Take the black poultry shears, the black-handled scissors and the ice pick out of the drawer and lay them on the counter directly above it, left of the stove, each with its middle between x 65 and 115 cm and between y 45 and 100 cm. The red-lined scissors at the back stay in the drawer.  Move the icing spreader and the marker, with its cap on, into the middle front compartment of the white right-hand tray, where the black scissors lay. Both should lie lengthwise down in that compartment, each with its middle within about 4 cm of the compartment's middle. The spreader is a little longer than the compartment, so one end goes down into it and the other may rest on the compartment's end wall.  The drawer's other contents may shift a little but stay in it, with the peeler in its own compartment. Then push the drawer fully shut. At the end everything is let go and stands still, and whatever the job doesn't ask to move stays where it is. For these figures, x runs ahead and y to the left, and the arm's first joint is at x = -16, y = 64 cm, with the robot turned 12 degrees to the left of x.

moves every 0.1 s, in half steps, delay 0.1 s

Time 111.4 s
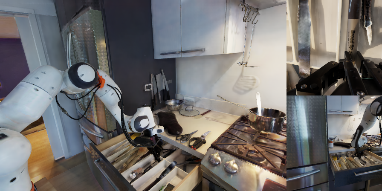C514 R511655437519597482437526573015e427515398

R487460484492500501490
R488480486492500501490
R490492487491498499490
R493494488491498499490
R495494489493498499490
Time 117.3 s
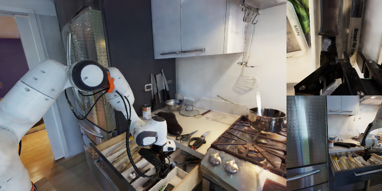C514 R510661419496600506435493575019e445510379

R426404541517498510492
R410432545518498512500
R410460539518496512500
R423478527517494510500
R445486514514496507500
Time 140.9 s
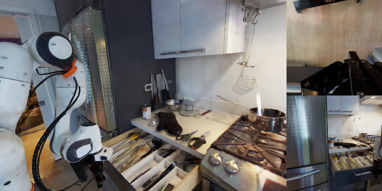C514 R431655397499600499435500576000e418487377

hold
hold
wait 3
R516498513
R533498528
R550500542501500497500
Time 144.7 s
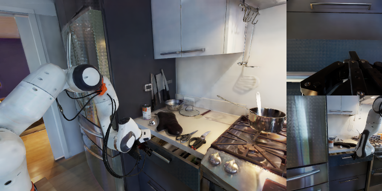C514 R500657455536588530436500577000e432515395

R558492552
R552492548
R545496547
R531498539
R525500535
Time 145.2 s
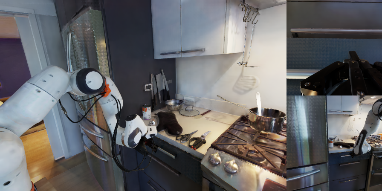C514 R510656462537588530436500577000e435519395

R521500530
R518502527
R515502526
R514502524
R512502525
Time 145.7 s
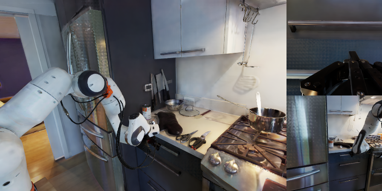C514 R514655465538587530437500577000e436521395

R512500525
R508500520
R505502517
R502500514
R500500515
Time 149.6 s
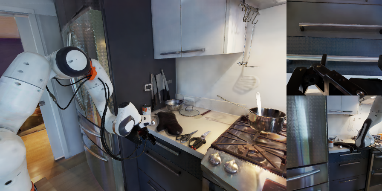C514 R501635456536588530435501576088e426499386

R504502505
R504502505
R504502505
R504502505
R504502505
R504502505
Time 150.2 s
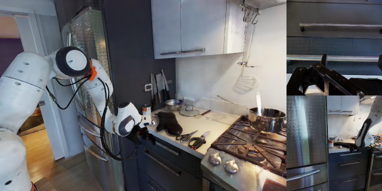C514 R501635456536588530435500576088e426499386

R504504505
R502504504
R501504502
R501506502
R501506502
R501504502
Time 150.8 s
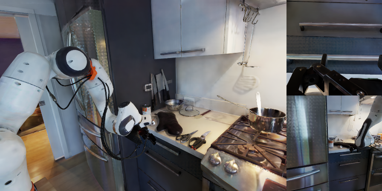C514 R501635456536588530435500576088e426499386

hold
hold
hold
hold
hold
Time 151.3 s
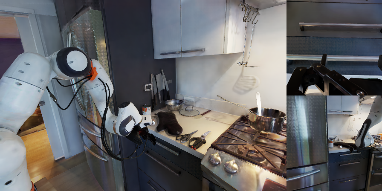C514 R502635456536588530435500576088e426499387

hold
hold
hold
hold
hold
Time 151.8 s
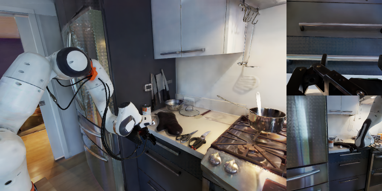C514 R502635457536588530435500576088e426499387

done
